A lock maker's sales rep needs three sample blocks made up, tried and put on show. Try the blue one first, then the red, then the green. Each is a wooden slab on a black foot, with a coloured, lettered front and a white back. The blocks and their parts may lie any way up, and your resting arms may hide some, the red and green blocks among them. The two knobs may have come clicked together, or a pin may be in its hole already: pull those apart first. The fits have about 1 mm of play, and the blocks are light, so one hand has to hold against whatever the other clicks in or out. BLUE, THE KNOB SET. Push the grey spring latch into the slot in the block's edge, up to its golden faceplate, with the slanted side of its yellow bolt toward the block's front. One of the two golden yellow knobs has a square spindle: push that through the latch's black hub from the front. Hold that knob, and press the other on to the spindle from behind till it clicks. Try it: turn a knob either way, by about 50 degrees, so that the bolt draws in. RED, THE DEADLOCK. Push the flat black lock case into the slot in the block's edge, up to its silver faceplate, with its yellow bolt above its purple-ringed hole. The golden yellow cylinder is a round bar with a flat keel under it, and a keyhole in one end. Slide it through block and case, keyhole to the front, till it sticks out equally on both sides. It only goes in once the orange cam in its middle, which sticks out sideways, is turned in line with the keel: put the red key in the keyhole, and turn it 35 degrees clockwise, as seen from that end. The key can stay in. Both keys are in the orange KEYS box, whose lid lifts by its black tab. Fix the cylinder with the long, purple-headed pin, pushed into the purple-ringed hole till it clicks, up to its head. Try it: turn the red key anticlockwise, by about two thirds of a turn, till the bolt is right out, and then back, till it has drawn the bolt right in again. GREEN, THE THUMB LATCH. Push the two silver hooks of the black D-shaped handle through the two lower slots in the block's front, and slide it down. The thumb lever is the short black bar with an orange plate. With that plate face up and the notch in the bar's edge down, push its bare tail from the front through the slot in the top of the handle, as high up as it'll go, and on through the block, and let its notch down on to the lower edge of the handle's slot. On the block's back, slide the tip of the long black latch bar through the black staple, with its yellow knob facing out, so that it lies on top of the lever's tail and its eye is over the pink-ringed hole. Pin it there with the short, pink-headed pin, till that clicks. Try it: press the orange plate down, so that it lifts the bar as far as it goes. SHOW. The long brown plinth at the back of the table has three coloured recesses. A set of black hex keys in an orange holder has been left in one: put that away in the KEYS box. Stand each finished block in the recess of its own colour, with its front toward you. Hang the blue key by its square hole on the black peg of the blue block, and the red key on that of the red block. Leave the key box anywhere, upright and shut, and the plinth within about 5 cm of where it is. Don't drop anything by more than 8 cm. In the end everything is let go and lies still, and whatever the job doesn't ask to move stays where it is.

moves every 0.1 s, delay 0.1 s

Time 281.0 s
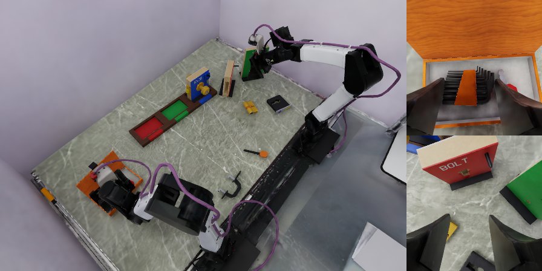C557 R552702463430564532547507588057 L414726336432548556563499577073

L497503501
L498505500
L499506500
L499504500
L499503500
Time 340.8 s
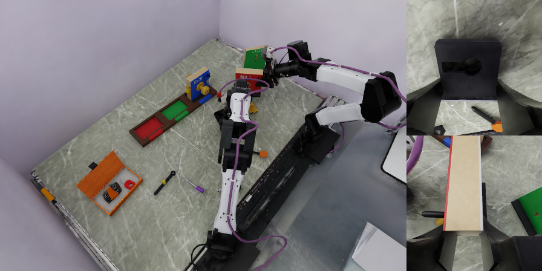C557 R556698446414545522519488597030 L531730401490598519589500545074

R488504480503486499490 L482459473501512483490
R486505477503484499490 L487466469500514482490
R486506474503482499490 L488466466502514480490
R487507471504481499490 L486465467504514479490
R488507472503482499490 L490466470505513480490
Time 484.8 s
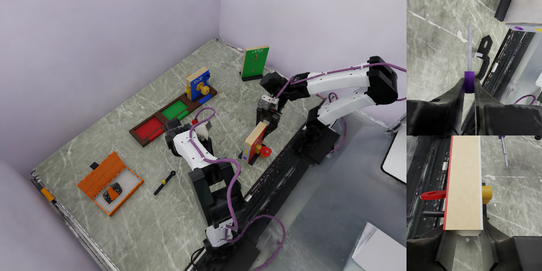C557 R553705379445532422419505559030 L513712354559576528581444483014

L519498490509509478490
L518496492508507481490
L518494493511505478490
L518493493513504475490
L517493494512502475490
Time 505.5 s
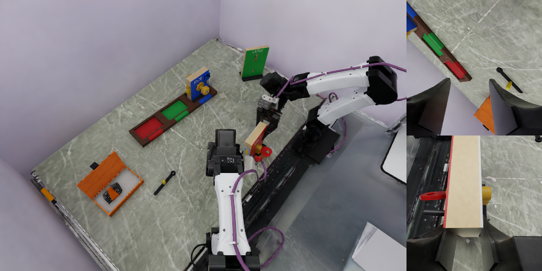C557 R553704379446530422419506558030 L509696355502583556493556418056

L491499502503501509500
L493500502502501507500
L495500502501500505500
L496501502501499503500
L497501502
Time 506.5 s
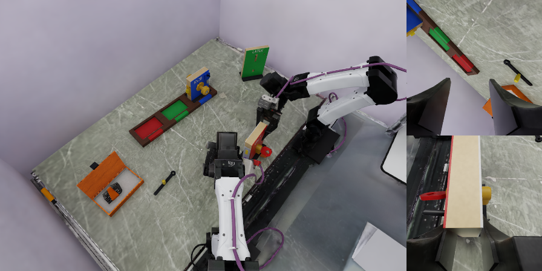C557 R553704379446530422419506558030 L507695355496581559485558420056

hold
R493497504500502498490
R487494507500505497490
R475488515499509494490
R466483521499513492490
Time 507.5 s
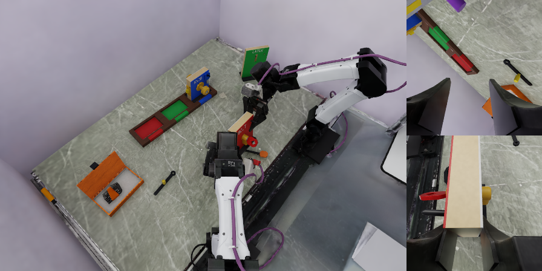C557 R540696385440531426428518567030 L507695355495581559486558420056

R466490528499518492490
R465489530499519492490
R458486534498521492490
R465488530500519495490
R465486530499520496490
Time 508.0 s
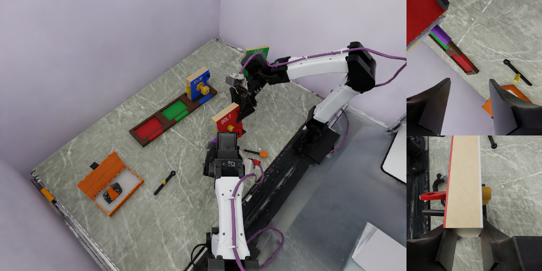C557 R528692392433534434440528575030 L507695355496581559486558420056

R464485531498520496490
R456482536497522495490
R463485532499519497490
R463484533499521498490
R463483534497522498490
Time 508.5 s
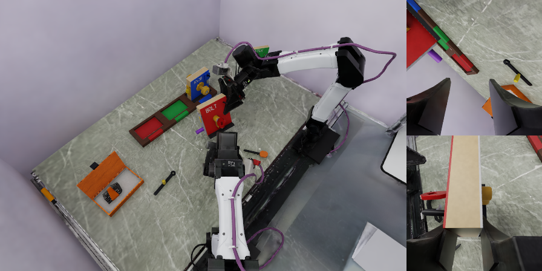C557 R517688399427536442454537581030 L507695355496581559486558420056

R456480537496523498490
R451477541496525500490
R451475543495526501490
R454474543495526501490
R453473544494526502490
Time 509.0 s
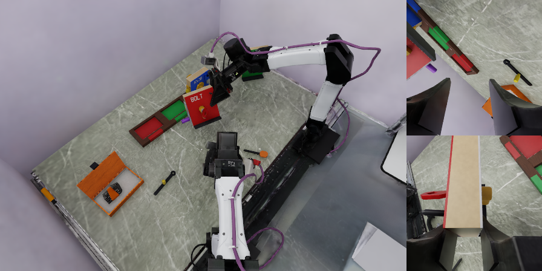C557 R504685406420536451471548583030 L507695355496581559486558420056

R452471545493526503490
R455471544494526504490
R455470545493526505490
R455468546492527506490
R457468544493526507490
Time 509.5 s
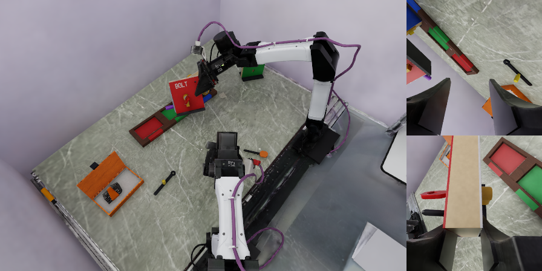C557 R491681416414534463489559580030 L507695355496581559486558420056

R456466546492527509490
R456464548491528509490
R461463544493525510490
R465467532493522509490
R471471519493519508490
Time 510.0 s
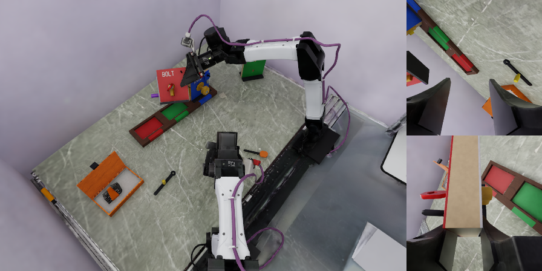C557 R478679425409531474504570571030 L507695355496581559486558420056

R480479501494514506490
R487486488496510505490
R493490478498506504490
R499496471499503503490
R505498471499503501490
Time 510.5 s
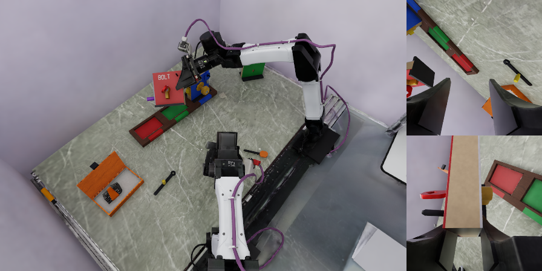C557 R475682419409533474509577563030 L507695355496581559486558420056

R507493473500502502490
R504480485501504506490
R506474484502504507490
R509473480501503507490
R513475473501501506490
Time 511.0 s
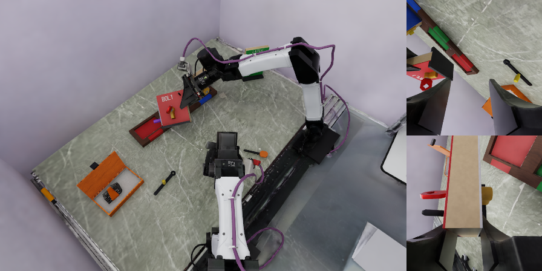C557 R479694407415541466515579559030 L507695355496581559486558420056

R507472479502502508490
R508475478501501507490
R510479479501501506490
R515484475500500504490
R510479481501501506490
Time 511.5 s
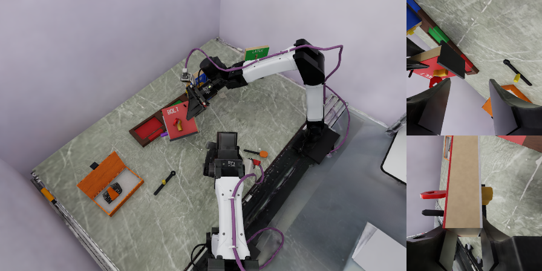C557 R486698396421545459515580558030 L507695355495581559486558420056

R511480478500500506490
R514482478500500505490
R518486474499499504490
R512483481500500505490
R513484479500500505490
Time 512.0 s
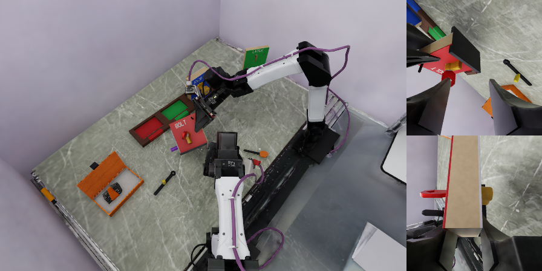C557 R494703385427548452517581556030 L507695355495581559486558420056

R515485480500500504490
R518488479499500503490
R517488479499499503490
R514488482499500503490
R511487487500501504490
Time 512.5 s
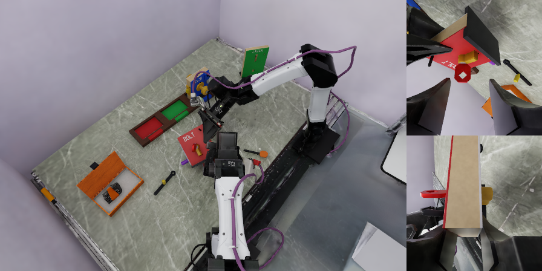C557 R502706375434551445518582555030 L507695355495581559486558420056

R508486490500502505490
R506484493501502506490
R503483495501502506490
R501482496501503507490
R501483496501503506490
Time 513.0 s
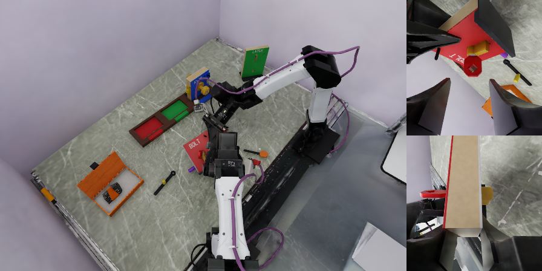C557 R507709371438553442519582554030 L507695355495581559486558420056

R502484496501503506490
R502484495501502506490
R501484497501503506490
R499483499501503506490
R498482500501504507490
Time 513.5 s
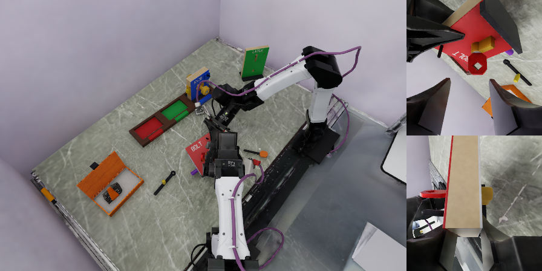C557 R509710369440553441519582554030 L507695355495581559486558420056

R497482501501504507490
R497482501501504507490
R496481501501504507490
R495482501501504507490
R493487503502503506490
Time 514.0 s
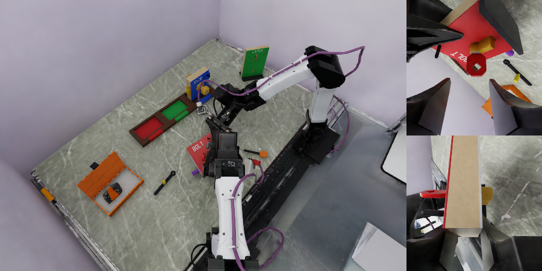C557 R510707368438552440518583553030 L507695355495581559486558420056

R493496504502503503490
R495504505502503500490
R498507504502503498490
R499506503
R500505502
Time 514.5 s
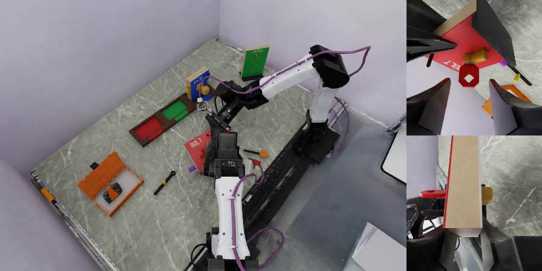C557 R508704369434549443515583554030 L507695355495581559486558420056

R501504500
R501504500
R501504499
R501504499
R501503499
R501503499
R501503499
R501503499
R501503500
R501503500
R501503500
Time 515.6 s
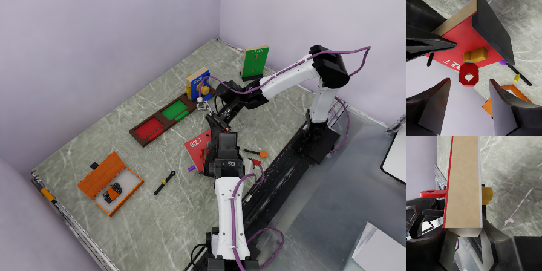C557 R508704369434550444516582554030 L507695355495581559486558420056

R500502500
hold
hold
hold
hold
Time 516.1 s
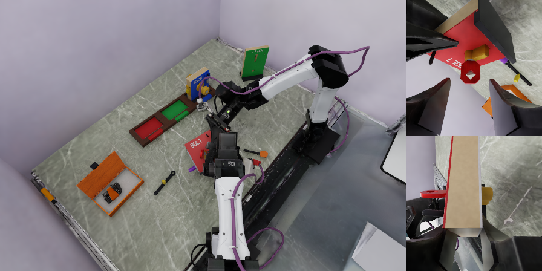C557 R508705369435551444517582554030 L507695355495581559486558420056

hold
L498502502500500500492
L496504503499501499492
L494509507499501497494
L493511509500502496500
L495511511501503495500
L499508512502505495500
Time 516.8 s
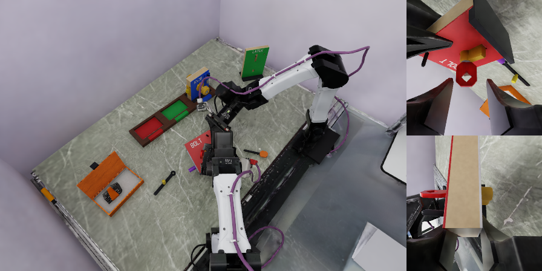C557 R508705369435551444517582554030 L504698356496583556487555418049

L501505512503505495500
L501504512503505495500
L501503510503504496500
L501503509502504496500
L501503509502504496500
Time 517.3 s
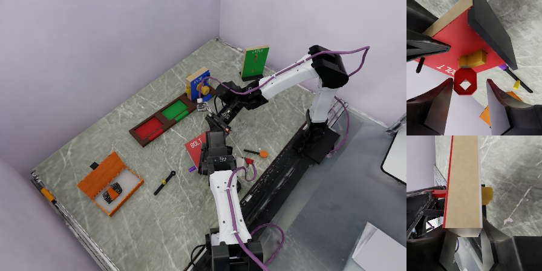C557 R508705369435551444517582554030 L503701358500583556487556418049

L501503508502503497500
L501502507502503497500
L502500506503502498500
L501500505502502498500
L501500504502501498500
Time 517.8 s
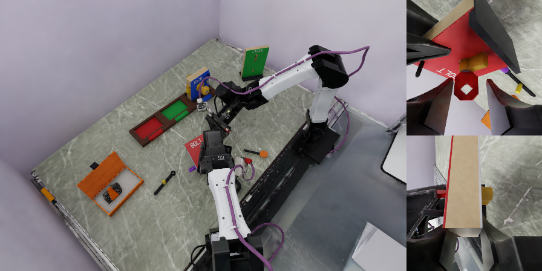C557 R508705369435551444517582554030 L503702359503583556486556418049

L501499504502501498500
L501499503
L501499502
hold
hold
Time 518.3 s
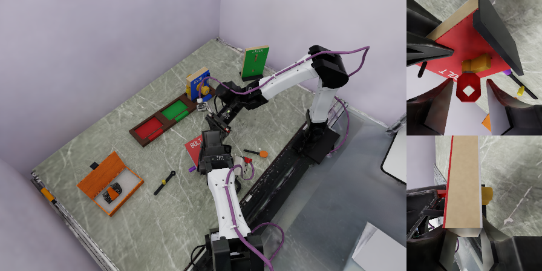C557 R508705369435550444517582554030 L503702360504582557487557419049

hold
hold
hold
L500500500500500500460
L500500500500500500460
L500500500500500500464
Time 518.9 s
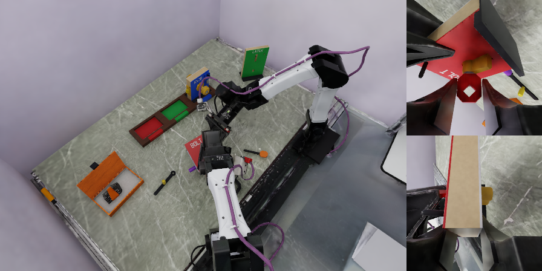C557 R508705369435550444517582554030 L504702360505582558487558419034

L500500500500500500469
L500500500500500500469
L500500500500500500469
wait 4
L501500500499498498490
L502500500499496497490
R500499499500501501490 L502500500497490493490
L502500501496485489490
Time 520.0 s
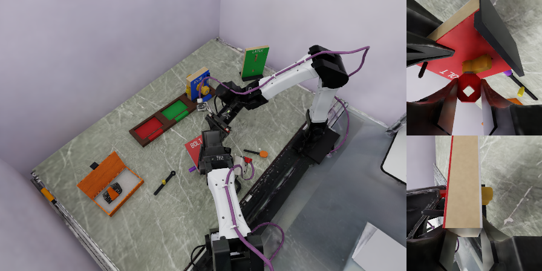C557 R508705369435551444517582554030 L503702360505582557488558419032

R500499499500502503490 L501499500495480486490
R500499499500502503490 L501498500494477484490
R501498498500502504490 L500497498494475483490
R501498498500503504490 L500497498493474483490
R501497497500503504490 L500497498493473483490
